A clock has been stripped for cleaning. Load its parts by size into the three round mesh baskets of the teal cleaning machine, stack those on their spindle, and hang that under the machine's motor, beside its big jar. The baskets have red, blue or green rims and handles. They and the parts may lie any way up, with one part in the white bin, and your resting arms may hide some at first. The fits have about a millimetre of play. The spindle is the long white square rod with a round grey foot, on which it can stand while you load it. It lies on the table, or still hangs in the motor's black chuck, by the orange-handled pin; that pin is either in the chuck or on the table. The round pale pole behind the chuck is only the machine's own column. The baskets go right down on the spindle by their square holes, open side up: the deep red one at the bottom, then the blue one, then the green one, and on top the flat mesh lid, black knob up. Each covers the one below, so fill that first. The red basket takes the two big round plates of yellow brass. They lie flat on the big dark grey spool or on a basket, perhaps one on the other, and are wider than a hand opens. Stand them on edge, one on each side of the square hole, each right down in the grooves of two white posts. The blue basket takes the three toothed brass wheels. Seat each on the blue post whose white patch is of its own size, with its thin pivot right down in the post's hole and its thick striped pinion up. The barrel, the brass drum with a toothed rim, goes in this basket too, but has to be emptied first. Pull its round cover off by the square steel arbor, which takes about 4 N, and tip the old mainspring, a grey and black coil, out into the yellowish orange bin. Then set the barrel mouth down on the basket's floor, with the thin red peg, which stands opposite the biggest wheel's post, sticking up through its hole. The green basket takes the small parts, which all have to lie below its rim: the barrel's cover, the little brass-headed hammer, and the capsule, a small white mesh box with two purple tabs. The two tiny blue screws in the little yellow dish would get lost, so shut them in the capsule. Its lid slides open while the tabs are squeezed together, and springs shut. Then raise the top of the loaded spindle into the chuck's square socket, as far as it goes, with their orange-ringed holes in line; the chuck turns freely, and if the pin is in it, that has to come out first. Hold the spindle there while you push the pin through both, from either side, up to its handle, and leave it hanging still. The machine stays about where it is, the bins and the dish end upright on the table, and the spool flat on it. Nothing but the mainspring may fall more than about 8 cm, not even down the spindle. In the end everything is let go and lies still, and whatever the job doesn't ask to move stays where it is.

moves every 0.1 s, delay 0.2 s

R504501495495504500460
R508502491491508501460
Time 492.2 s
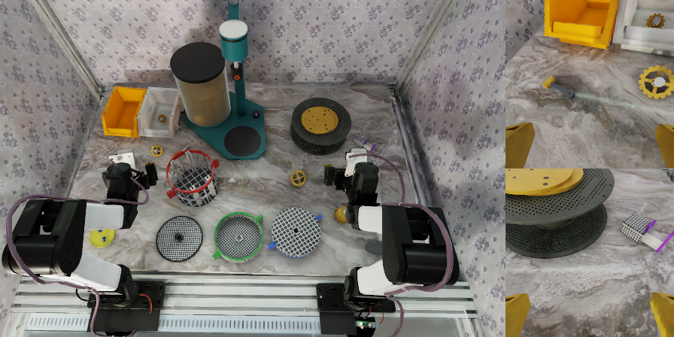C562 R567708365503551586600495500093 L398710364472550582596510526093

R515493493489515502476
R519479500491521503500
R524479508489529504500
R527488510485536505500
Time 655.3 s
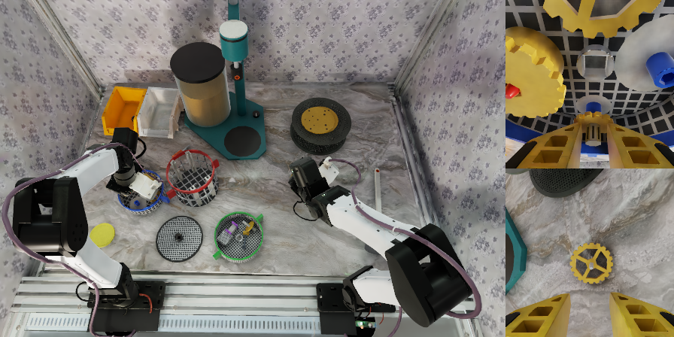C562 R531705350494576565571549449040 L395715349468594512469501405017

R500521516502501499500
R497520516501499501500
R499518514501499501500
R500519511500499501500
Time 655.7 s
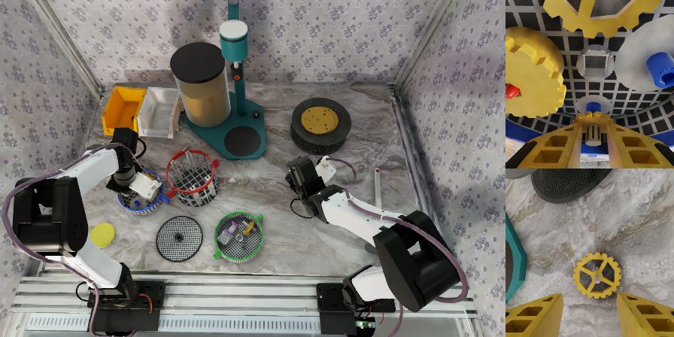C562 R530710355496575566570549449040 L395715349468594512469501405017

R500515508499498501500
R500512505
R500509503
R499507502
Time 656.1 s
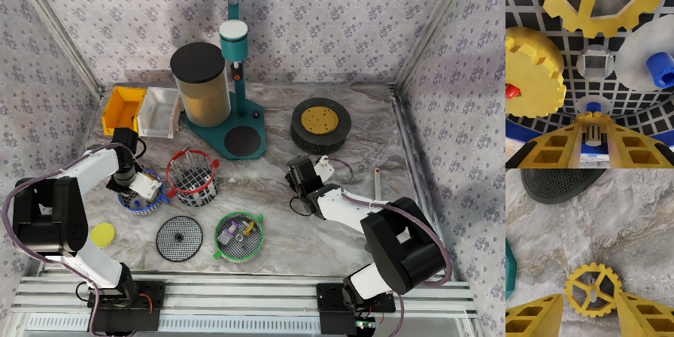C562 R531714357497576565570548448040 L395715349468594512469501405017

R499507501
R500507501
R500507500
R500507500
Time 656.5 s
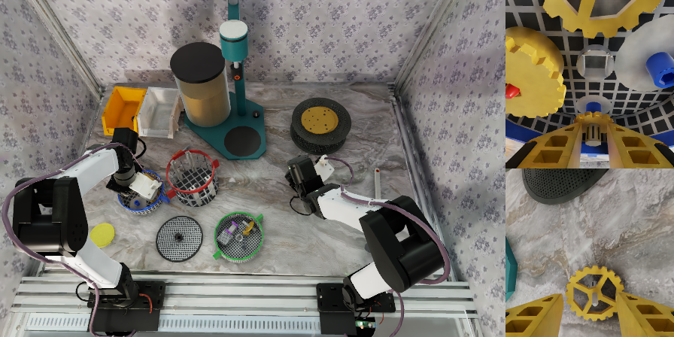C562 R530713357496575566570549449040 L395715349468594512469501405017

R500506499
R500504499
R500502500
hold
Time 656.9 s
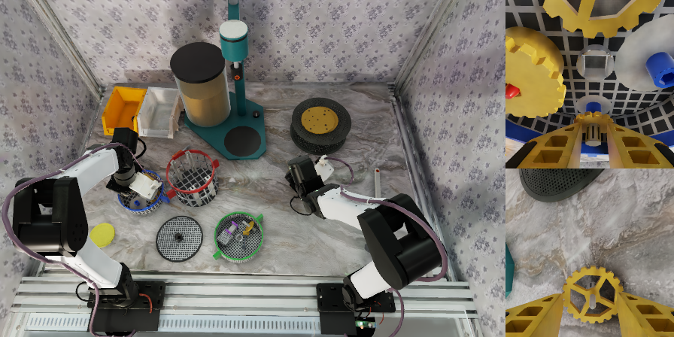C562 R530715357495576565571549449040 L395715349468594512469501405017

hold
hold
hold
hold
hold
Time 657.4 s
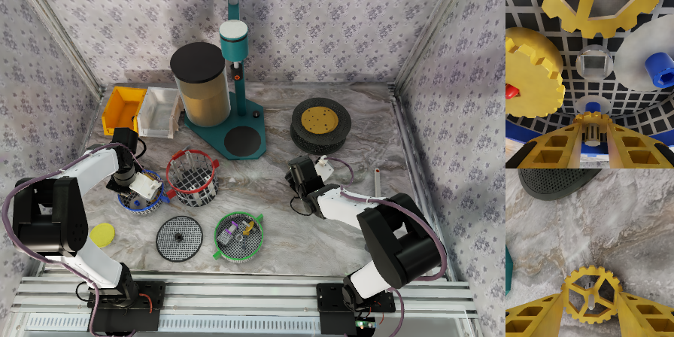C562 R530715357495576565571549449040 L395715349468594511469501405017

hold
R500500500500501499460
R500500500500501499460
R500500500500501499482
hold
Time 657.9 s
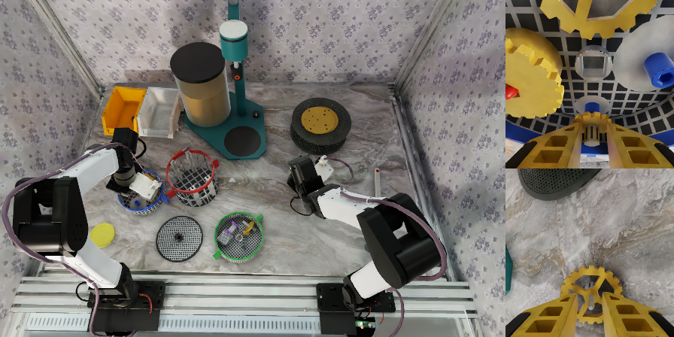C562 R530715357495576565571549449004 L395715349469594511469501405017

hold
hold
hold
hold
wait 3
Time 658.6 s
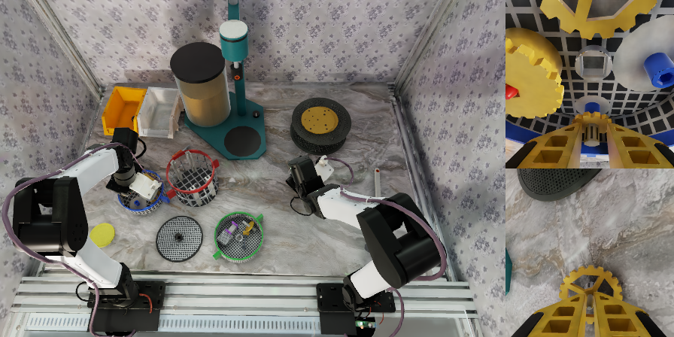C562 R531715358496576565571549449004 L395715349469594511469501405017

hold
hold
hold
R498496493497497501496 L503488495499499501515
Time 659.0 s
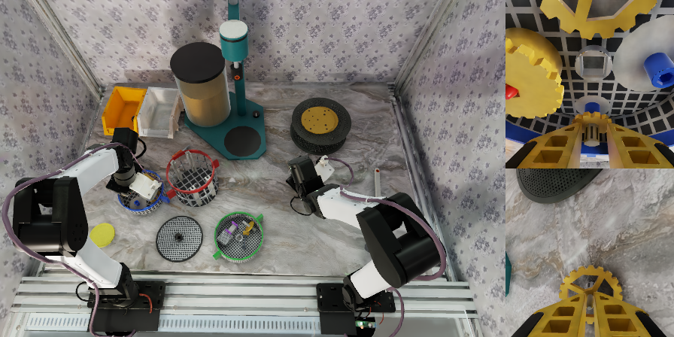C562 R531715358496575566571548448004 L395715349469594511469501405017

R496492487494495501496 L506477490497498501515
R482479489496490509496 L512466488497498499508
R468465492498485517496 L517456491500499497500
R444445502506476529496 L530447495504498488500
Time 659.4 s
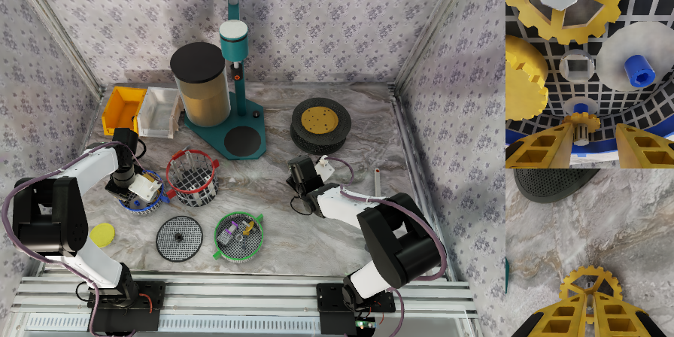C562 R531715356496578563571546447004 L395713346469595504470494405031

R428430509511470538496 L541440498506497478500
R418433507511465544496 L548435505510494467500
R414436506510463548496 L553435508511491458500
R414433504511461550496 L559437509511490451500
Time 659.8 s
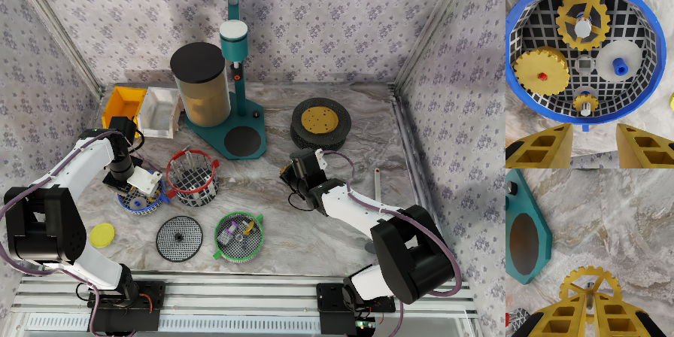C562 R516704357463571560565566462004 L404699346484599505471500404031

R415431501511459550496 L562437511511489446500
R418428496512459549496 L564434519514491444500
R421425492513458549496 L565428527519492442500
R428430490513461545496 L561432526519493444500
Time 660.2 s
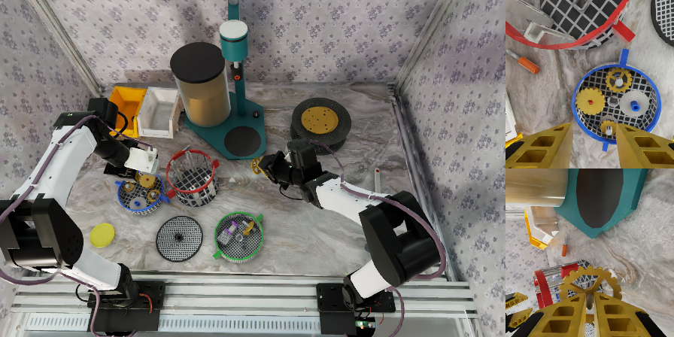C562 R493694359422545543540589479004 L419685350530595512486516402031

R435436486512462541496 L558437525519493445500
R446446484510467535496 L555449518517495451500
R456455485509472529496 L553460512514497456500
R471464488509479522496 L548470507512499466500
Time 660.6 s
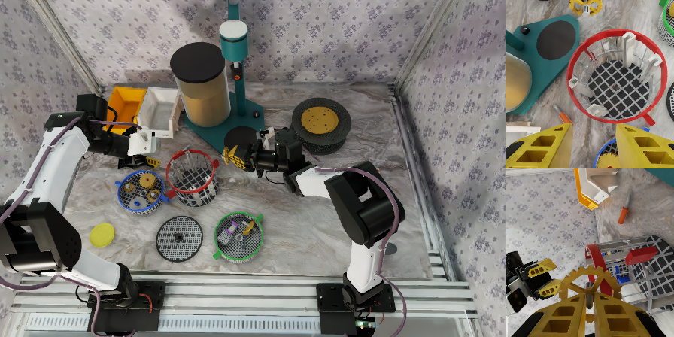C562 R473686362403511520509599487004 L435675354569568523508524403031

R483471491510484516496 L545476504510501474500
R493475490510488511496 L534482505509502482500
R498478489510491508496 L524488508509501488500
R501482488509493506496 L515485509510501492500
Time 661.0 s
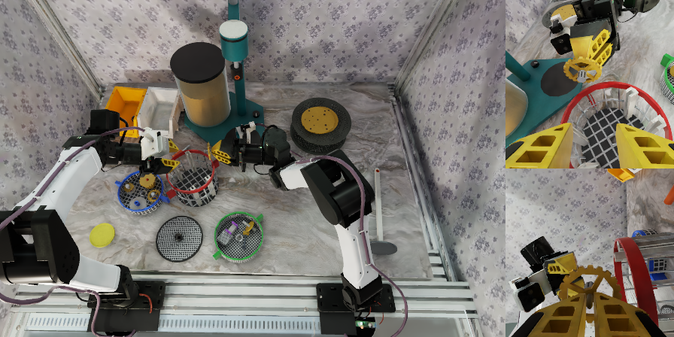C562 R465682363400496508495599489004 L447677353583550524518517403031

R501485489508493505496 L511483507511502494500
R501487490508494504496 L509481506511502495500
R501489490507494503496 L508483504510503496500
R501490492507495503496 L508484502510503496500
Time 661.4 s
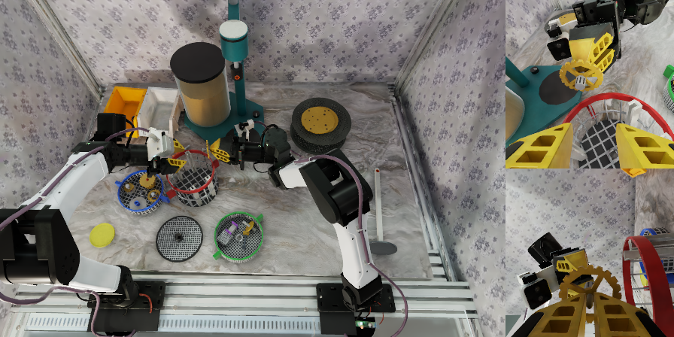C562 R464680362400493505492599491004 L448678355584547526520517404031

R500492495505497502496 L508484502509503497500
R500494497504498502496 L507486502509502497500
R501498500 L504487502508501498500
R500500501 L502488502507501499500
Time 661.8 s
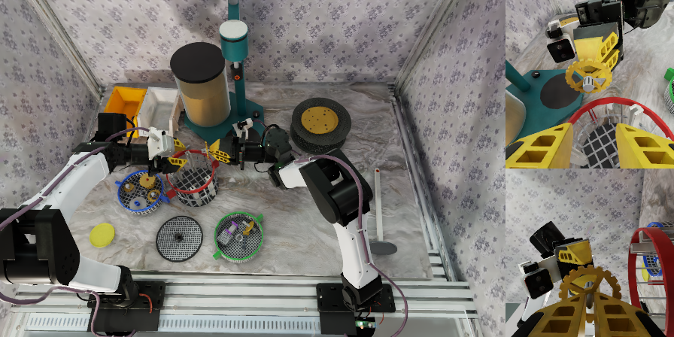C562 R464677360400490500490599496004 L450677355586544525519518404031

R500502501 L501490502505500500500
R500502501 L500495502503500500500
R500502501 L500497502
R500502501
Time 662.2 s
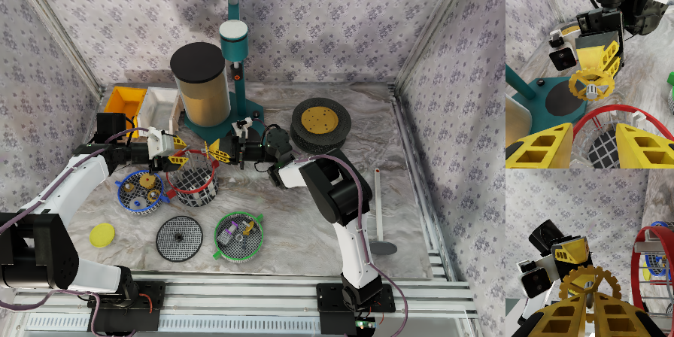C562 R464677360401489499489599497004 L450674355587542527519523405031

R500502501
R500502501
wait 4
L501497503502499501500
L502493505504497501500
L505493506505497501500
L507496507505496501500
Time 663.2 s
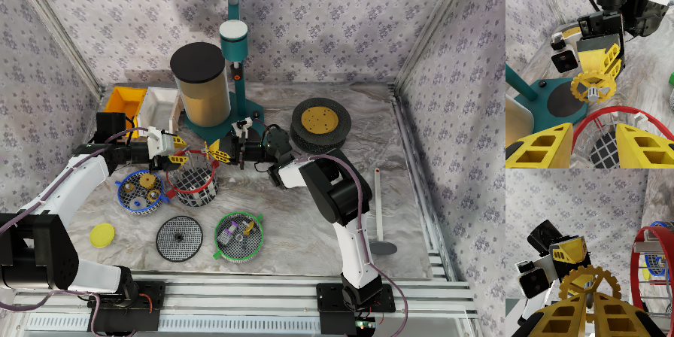C562 R464677360401490499490599497004 L451673356587541528519524405031

L509508508501495502500
L510520510498495503500
L512523511497495503500
L513524512497495503500
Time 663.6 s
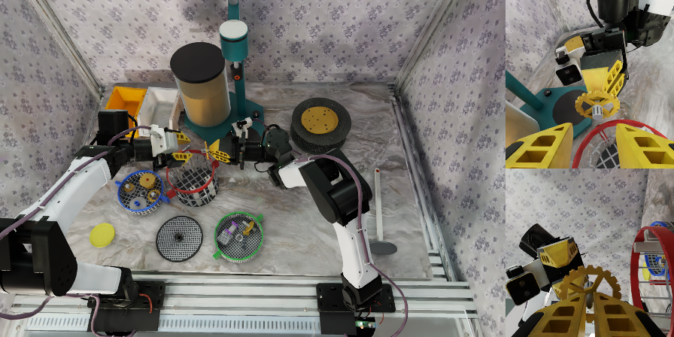C562 R464677360401490499490599497004 L455671356587539529519528406031

L512525511496496503500
L510526511496496503500
L506524510496496503500
L503522508497496503500
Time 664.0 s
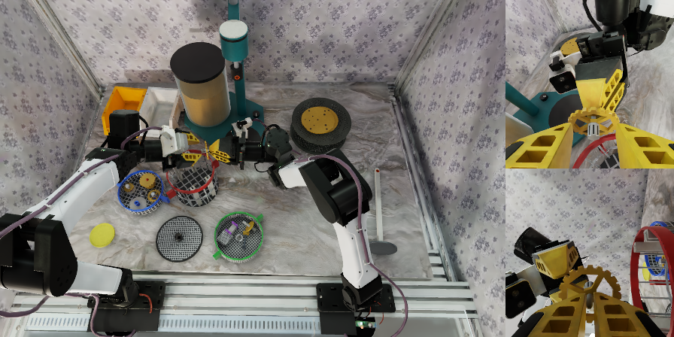C562 R464677360401490499490599497004 L461672357588539529519528406031

L500520507497496503500
L498520507497496503500
L497520507497496503500
L497521506497497503500
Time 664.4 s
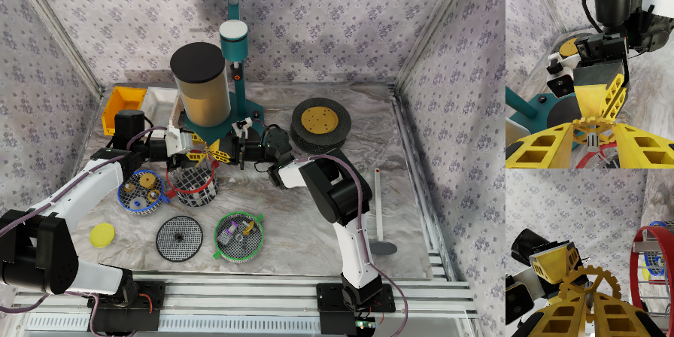C562 R464677360401490499490599496004 L462672357588539529519527406031

L497521506497497503500
L497518505497497503500
L498510504499498502500
L499503502
